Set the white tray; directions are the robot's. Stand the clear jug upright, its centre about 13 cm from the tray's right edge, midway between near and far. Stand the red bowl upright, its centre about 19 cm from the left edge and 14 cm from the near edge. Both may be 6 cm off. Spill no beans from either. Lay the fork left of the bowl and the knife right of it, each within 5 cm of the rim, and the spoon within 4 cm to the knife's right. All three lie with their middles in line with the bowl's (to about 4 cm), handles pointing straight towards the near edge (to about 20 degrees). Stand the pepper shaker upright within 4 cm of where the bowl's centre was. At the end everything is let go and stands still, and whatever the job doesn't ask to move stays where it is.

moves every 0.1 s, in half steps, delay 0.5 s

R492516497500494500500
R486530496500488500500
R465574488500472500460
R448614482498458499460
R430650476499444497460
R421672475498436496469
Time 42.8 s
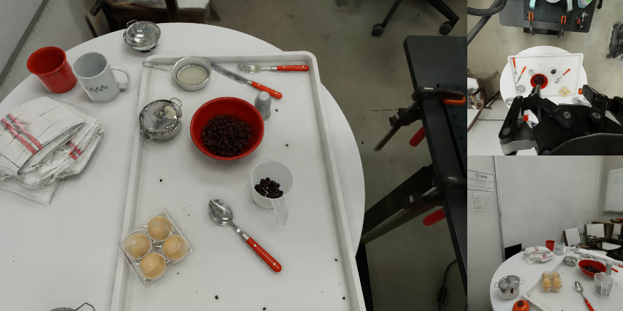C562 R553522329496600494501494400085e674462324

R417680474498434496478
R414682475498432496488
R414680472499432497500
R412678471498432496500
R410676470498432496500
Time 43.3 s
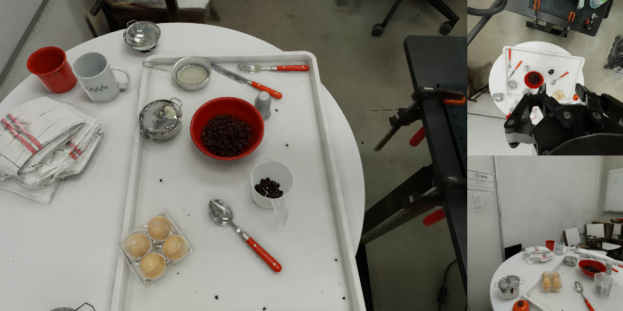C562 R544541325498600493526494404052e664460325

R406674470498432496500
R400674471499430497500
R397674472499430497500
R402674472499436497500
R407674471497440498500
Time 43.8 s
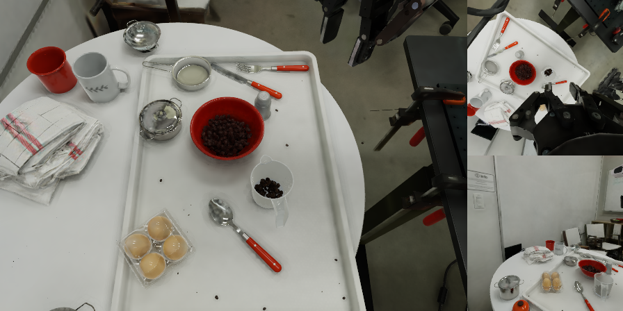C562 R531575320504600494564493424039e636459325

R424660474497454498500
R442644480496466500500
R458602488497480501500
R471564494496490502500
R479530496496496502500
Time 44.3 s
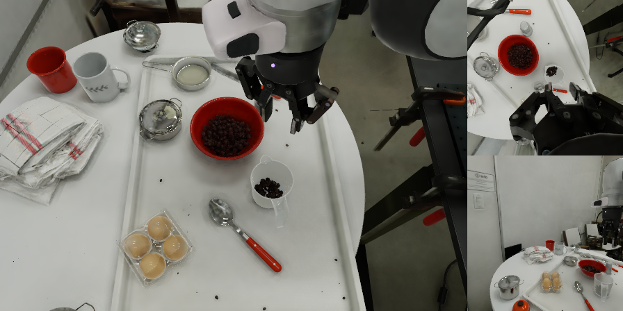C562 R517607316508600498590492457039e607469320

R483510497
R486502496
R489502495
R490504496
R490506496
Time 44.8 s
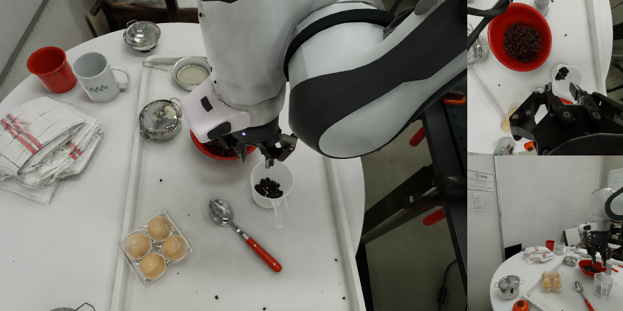C562 R512628314510600499595490470039e590481317

R490504496
R490502496
R490500496
R491500495
R493500496
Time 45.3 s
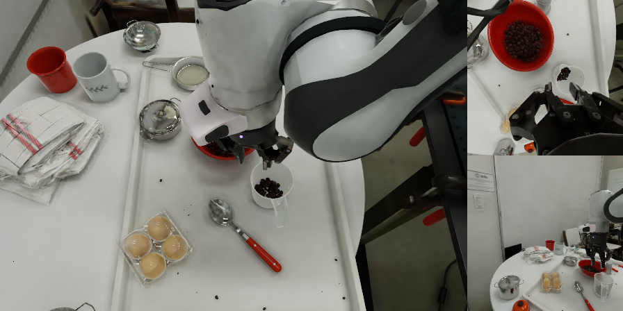C562 R511629314510600499595490471039e589482317

R495500497
hold
hold
hold
hold
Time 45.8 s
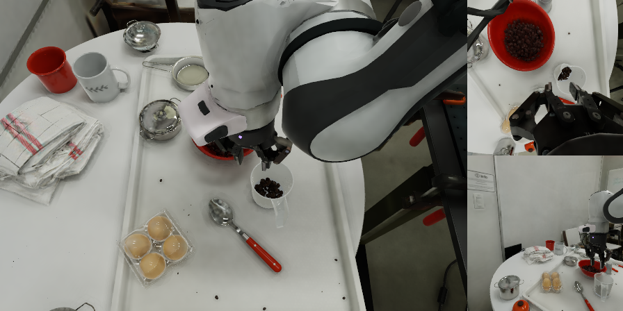C562 R510629313509600498595491471039e588483317

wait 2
R501512498500498500500
R501524498500496500500
R504546498
R505564496500494500500
R504568498
R503566499
R500552500
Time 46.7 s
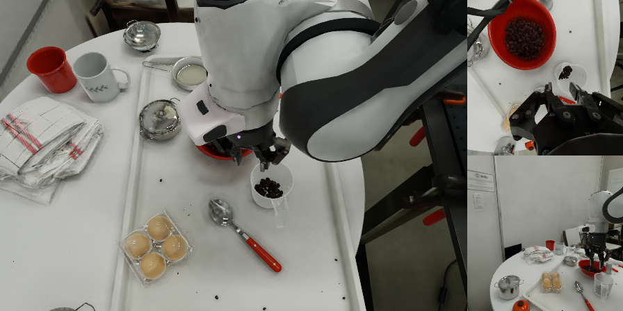C562 R510630313509600498596491472039e587484318

R497536501
R497522501
R496510500
R498504499
hold
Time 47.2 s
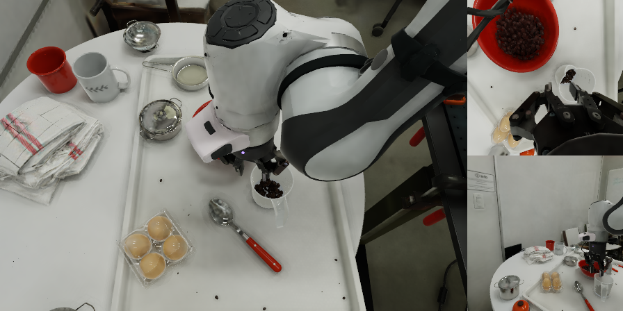C562 R511640312509600498596491474039e583488317

R498500499500500500460
R500500500500500500460
R500500500500500500464
R500500500500500500474
R500500500500500500484
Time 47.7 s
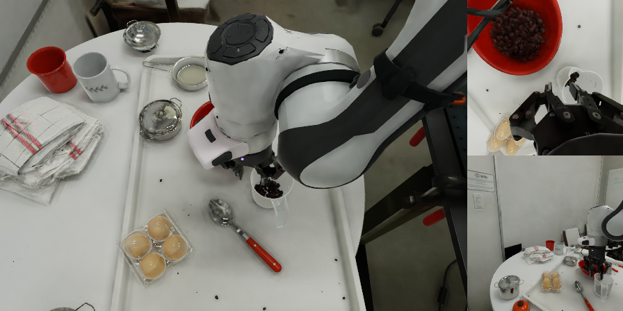C562 R511644312509600498596491474039e581491317

R500500500500500500493
hold
hold
R500492500
R500484500
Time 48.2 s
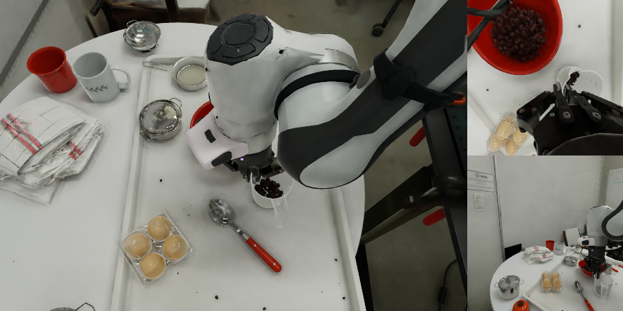C562 R511644312509600498596491474005e581491317

R500472500
R502462501
R504450500
R509442501
R513440501
R518442502
R521454504
R526466504
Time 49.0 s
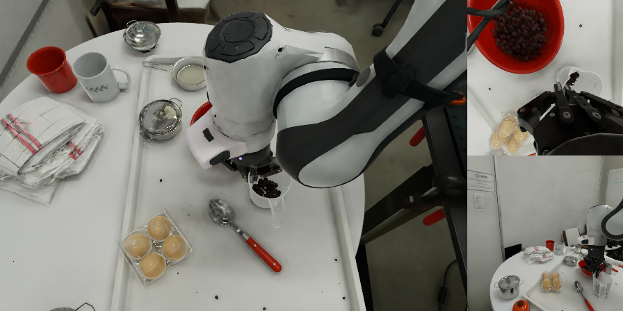C562 R510643312508600498596492474003e581491317

R526476504
R526482504
R525482506
R523482505
R520482505
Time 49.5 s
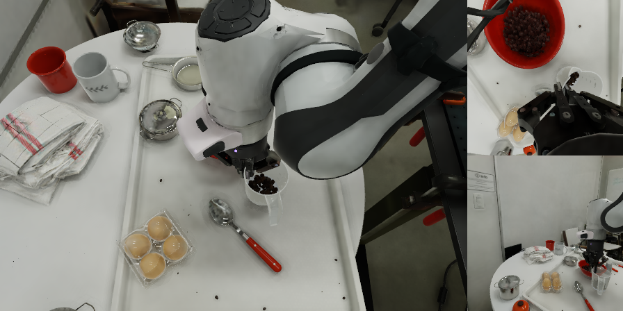C562 R508637312507600497596493474003e584488317

R514484504
R509488505
R504496505
R500502504
R498506503
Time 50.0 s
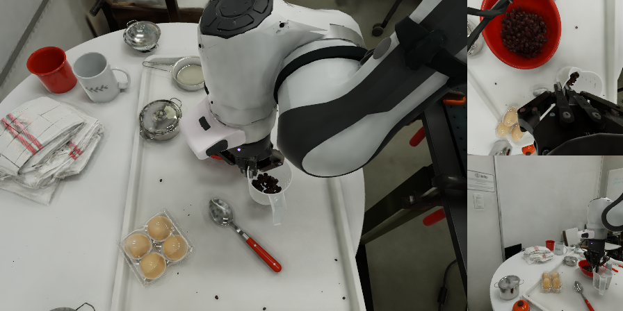C562 R510636312508600497596491474003e585486318

R495506504
R494506501
R494506501
R496506500
R496504500
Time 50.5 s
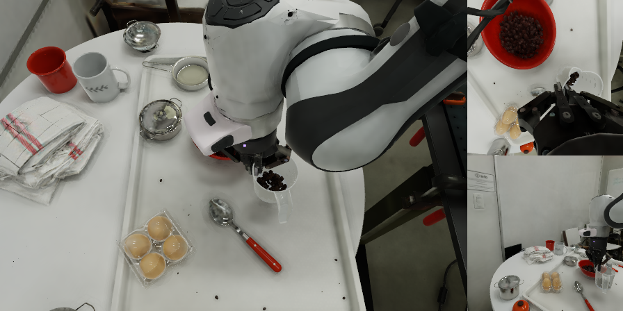C562 R512634312509600497596491475003e587484318

R496504500
R496504500
R496504500
R494504499
R494504499
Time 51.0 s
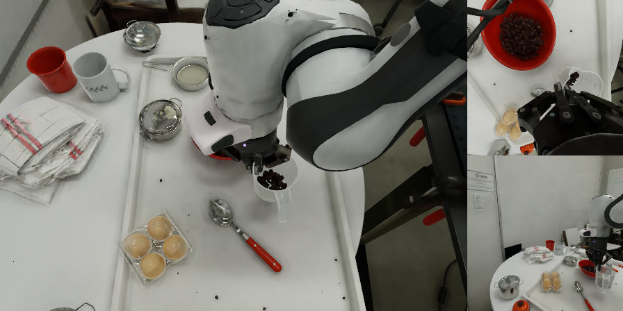C562 R512634313509600498596491474003e586484318

R494502499
R496502500
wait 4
R500482500
R500464500
R500422507500504500497
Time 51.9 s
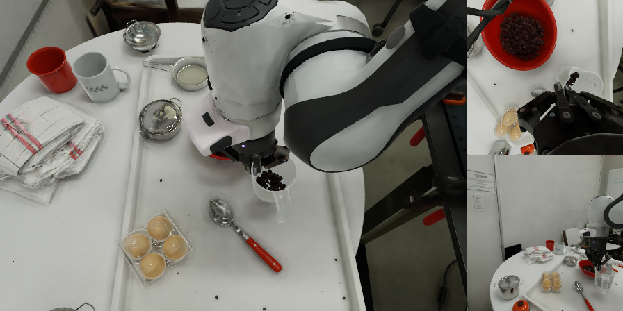C562 R511634313509600498596491474003e586485318

R503382514500508500497
R503358549498524499497
R502350581498540499497
R501386620498560499497
R499426645497574498497
R496476655495582497497
R491510655492586497497
R483530649492588497497
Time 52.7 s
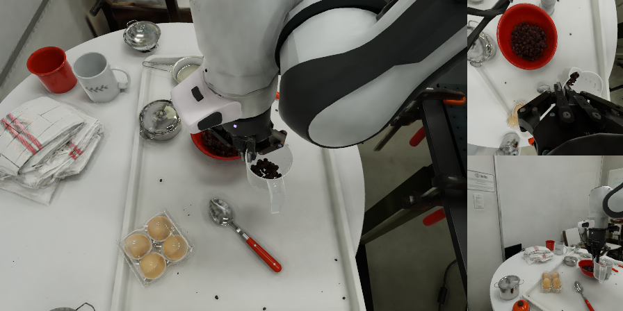C562 R507619318507600498594493465003e591480320

R475540647492588497497
R468544647494588499497
R462544648493586500497
R463540635493580500497
R465536624493574500497
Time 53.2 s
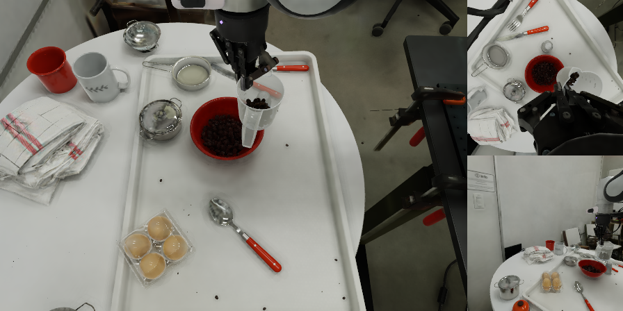C562 R506611349505600496565494424003e595477328

R470546587493556500497
R474558557493540500497
R479584522493524500497
R483606504493514500497
R484608495493508503497
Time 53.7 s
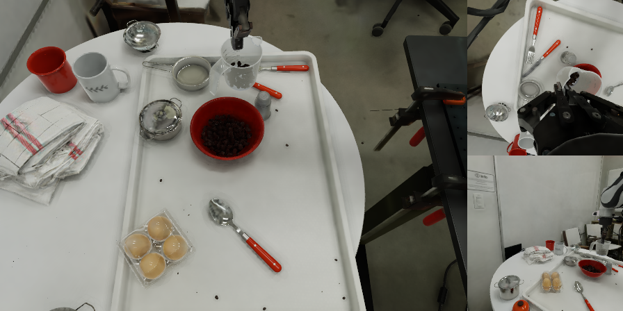C562 R502618379502600495518495402003e587485336

R485602493493504503497
R485576493492504505497
R484550495492504505497
R483530497493504507497
R484518495493504507497
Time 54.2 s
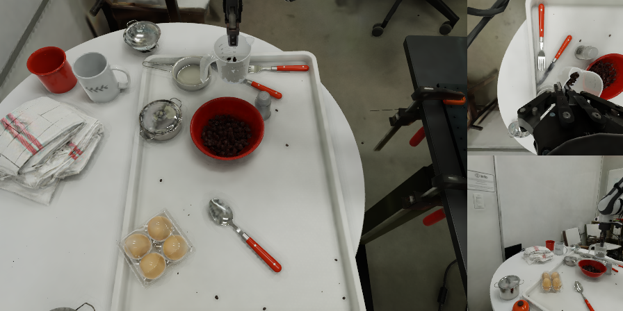C562 R501629387502600494502494400003e581494340

R487514494493502507497
R489514491491502506497
R491514492491502506497
R491514492491502506497
R493510493494502506497
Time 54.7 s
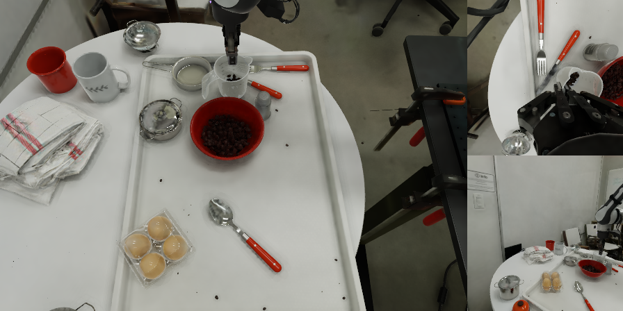C562 R500642387503600495501495400003e576503342

R491508492494502506497
R491506492494502506497
R494508491494502506497
R494508491494502506497
R495506492494500506497
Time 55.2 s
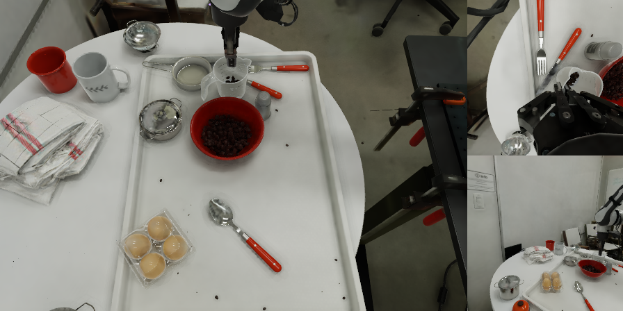C562 R500644387503600494501494400003e576504343

R498506496495500504497
R499504497
R501504498
hold
hold
hold
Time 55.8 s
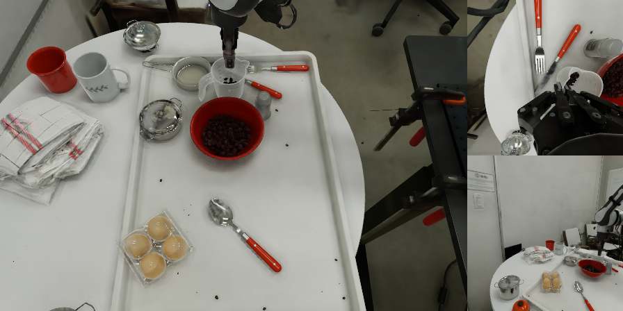C562 R499644387500600492500492400003e576505343

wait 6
R501502498500500500527
R501502498500500500527
R503502499501500498524
R501496503501500498515
R500472507500500500506
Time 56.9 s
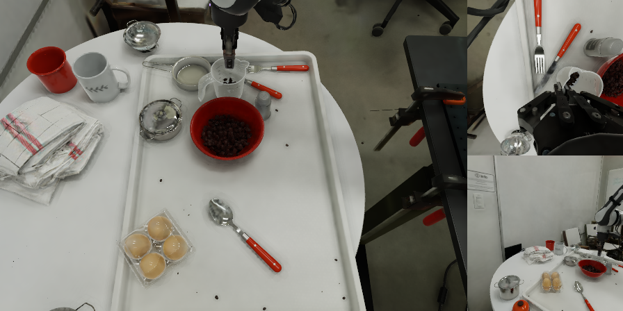C562 R499644387500600491500491400003e576505344

R496452510
R512410515500500500512
R529374518501500498512
R578362522502498497509
R626362524506498494500
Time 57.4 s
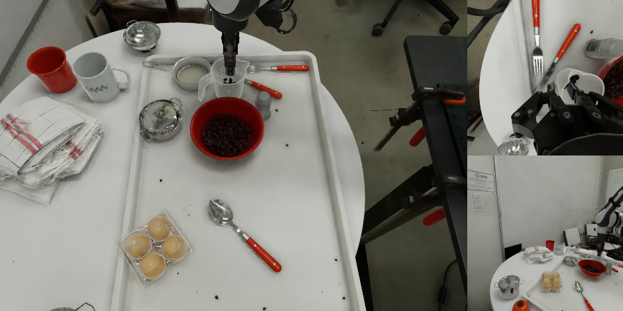C562 R499646386500600491500491400030e576504344

R678410521507498493500
R710456517509496494500
R709516512510496495500
R700560508510496495500
R654570501508496495500
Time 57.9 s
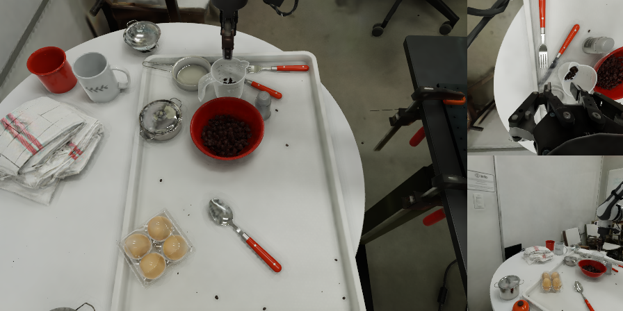C562 R499634390497600493499493400042e580498344

R610568497
R555544494
R521528497
R504516498
R497510498
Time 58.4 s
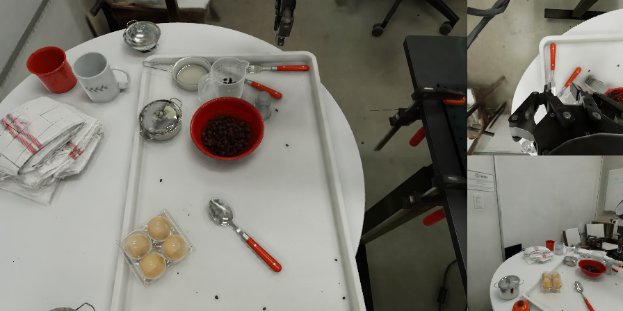C562 R534635397501600499500499400042e590485344

R497508498
R497508501
R498506503
R498504503
R495502504
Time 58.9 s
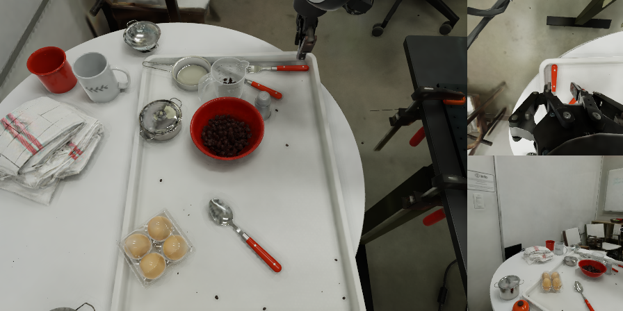C562 R541642396501600500501500400042e589487347

R495500504
R493498503
R493498503
R495498504
R496498502
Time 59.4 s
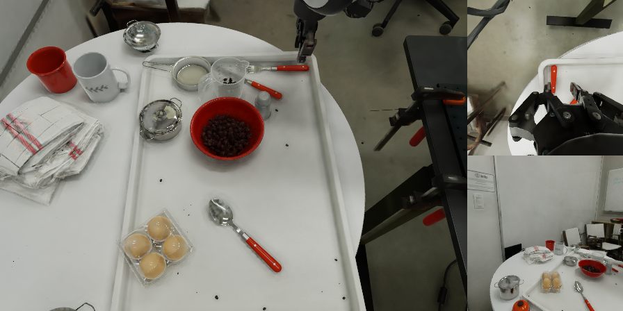C562 R542644396501600500501500400042e589487347

hold
hold
hold
hold
hold
hold
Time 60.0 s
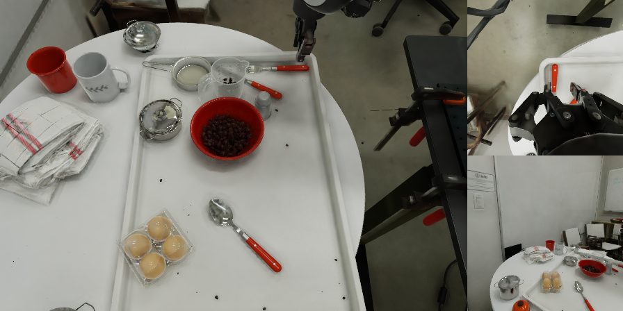C562 R541644396500600500501500400042e588488348

R499512497
R498524496500498500500
R497546498
R494564501
R494570506
R495570509502498501500
R495556509
R493542507
R493526507
R493516507
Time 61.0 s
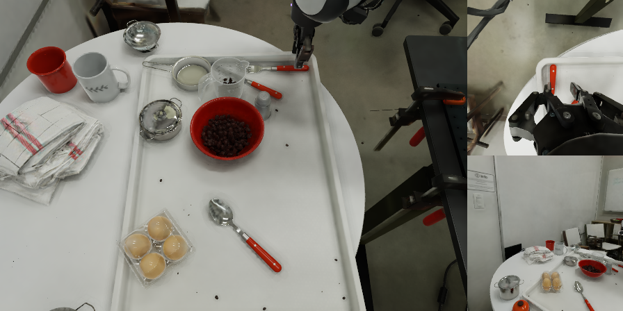C562 R541650395501600499502499400042e586492350

R494508506
R494502506
R497500505
R497500505
hold
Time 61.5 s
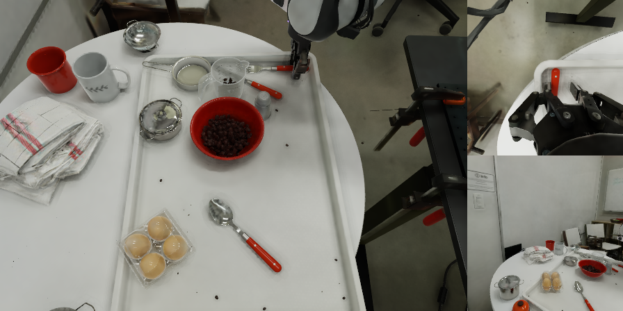C562 R541658395501600499502499400042e583498353

hold
hold
hold
R501500498500500500460
R500500500500500500460
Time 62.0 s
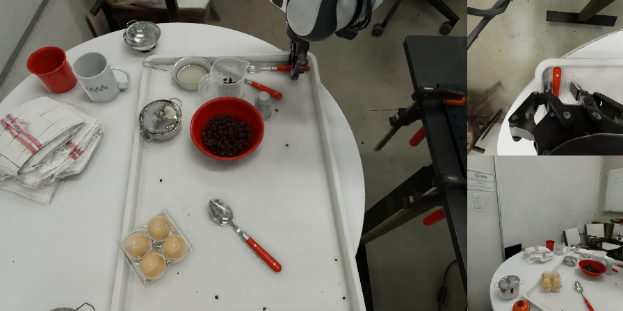C562 R540658396500600499503499400042e583499353

R500500500500500500461
R500500500500500500471
R500500500500500500481
R501500498500500500486
R501500498500500500486
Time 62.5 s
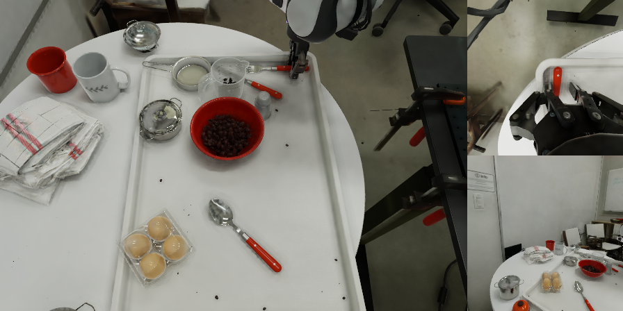C562 R540659396500600500503500400029e583499354

R501500498500500500486
R500482500
R500464500
R501422498
R503380499
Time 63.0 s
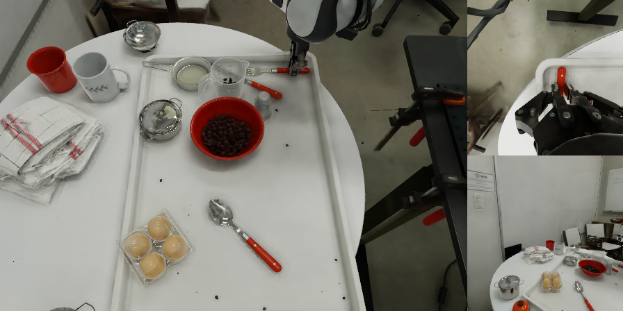C562 R540658396500600500503500400014e584497353

R509344494
R517324484
R521320452
R527326423499502494490
R530352372499502494490
R530376333499502494490
R534420305497502493490
R536456294499502494490
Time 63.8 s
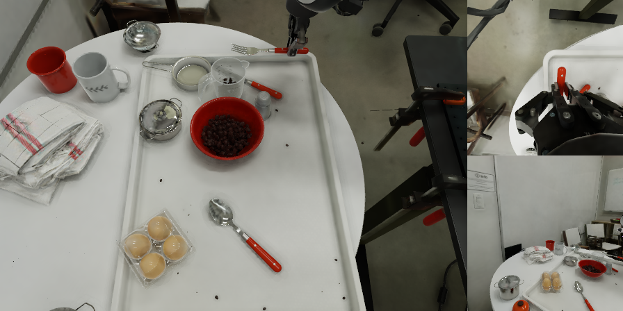C562 R536641398498600501503501400014e589487348

R536486297499502494490
R534504305
R525512311
R521514313
R516514315
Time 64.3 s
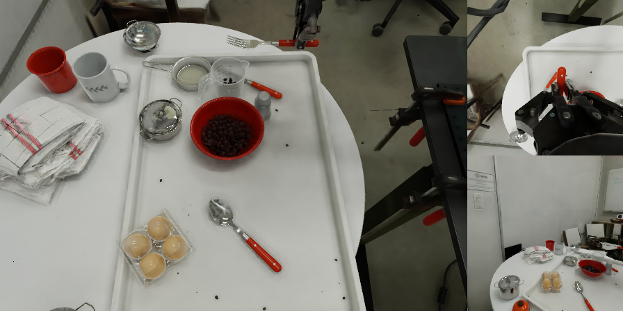C562 R535619371498600500504500400014e604471333

R513514315
R511516319
R509520322
R508528324
R503534323
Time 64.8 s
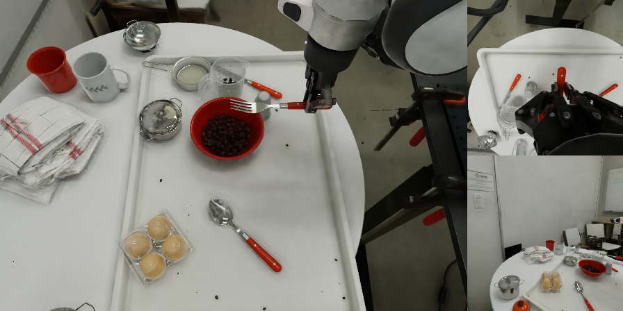C562 R537622337500600499505499400014e607468323

R497566322
R491596320
R490628338
R488650356
R486644397
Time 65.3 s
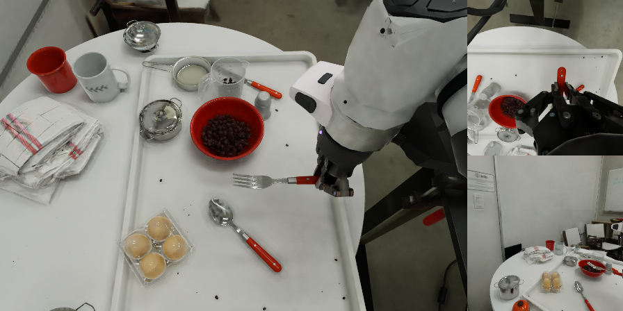C562 R540625297500600498505498400014e605471309

R484628431
R483592463
R483560485
R485534493
R490518496
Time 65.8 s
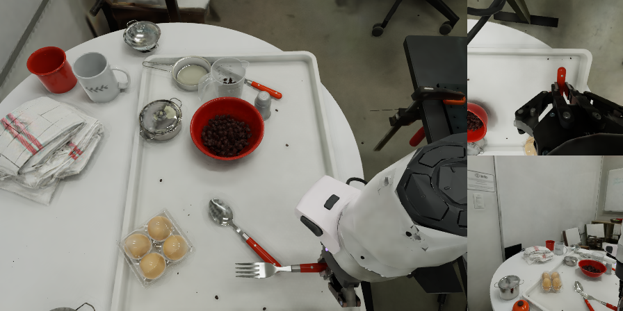C562 R541643266500600499506499400014e597482294

R495512497
R497510498
R498510499
R498510499
R500508500
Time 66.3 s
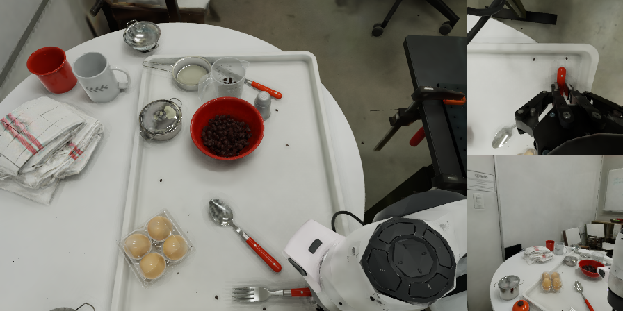C562 R539656262500600500505500400014e589495286

R500506500
R500504500
hold
hold
hold
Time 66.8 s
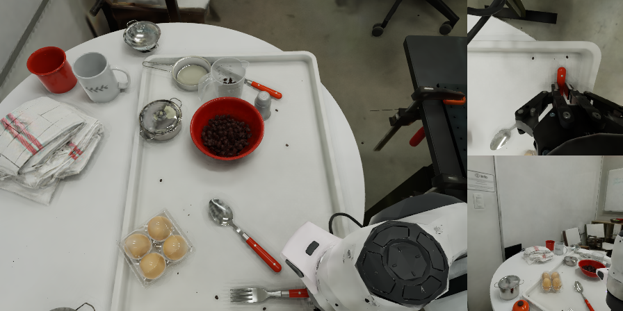C562 R538658261500600500505500400014e588496286

hold
hold
hold
hold
R503500499501498498514
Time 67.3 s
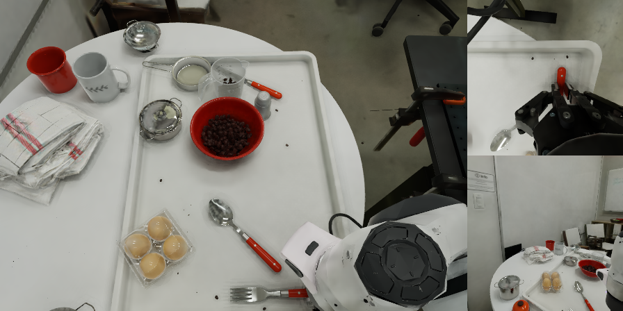C562 R538658261500600500504500400014e588497285

R503500499501498498511
R503500499501498498511
hold
R502480501
R499462502
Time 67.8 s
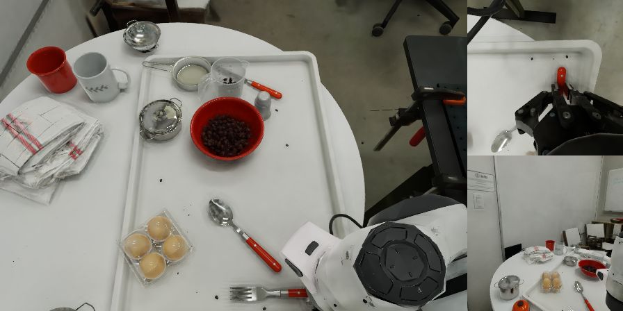C562 R538659261500600500503500400014e588497285

R484430514500514500517
R471402527502530501517
R445394555502562501514
R428398575500588500500
R423412582500600500500
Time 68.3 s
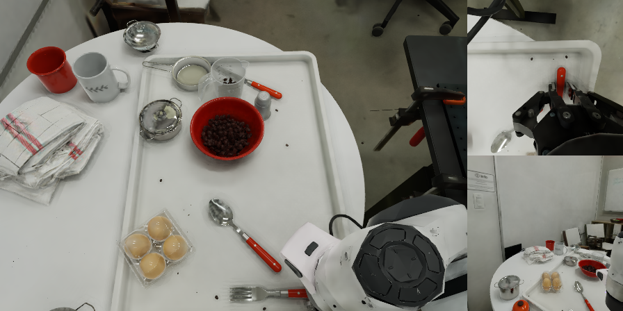C562 R538658261500600500503500400025e588496286

R422426581498602499500
R439456561498582499500
R454482540498564499500
R480504518500538500500
R492518505500522500500
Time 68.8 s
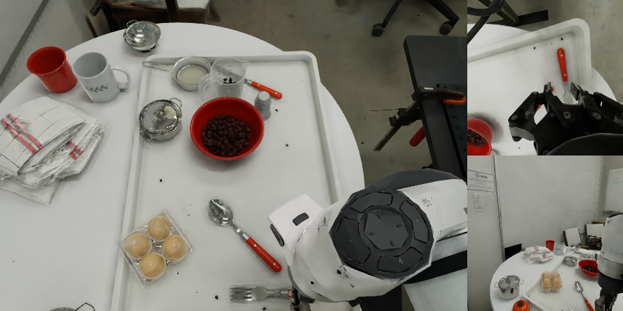C562 R528646268500600500472500404042e592489289

R497524501500512500500
R498524499500506500500
R496520500
R494516499
R494512499
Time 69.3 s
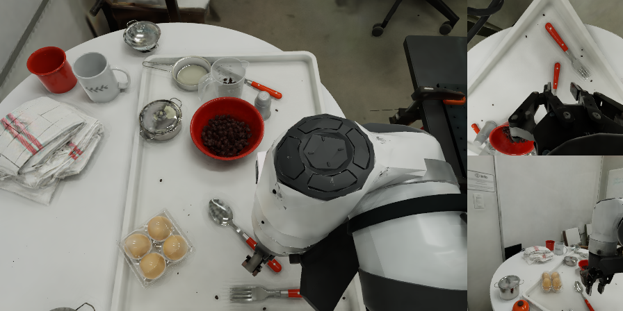C562 R518639278500600500434500425042e592487291

R495510497
R495506497
R495504497
R495502497
R495502497
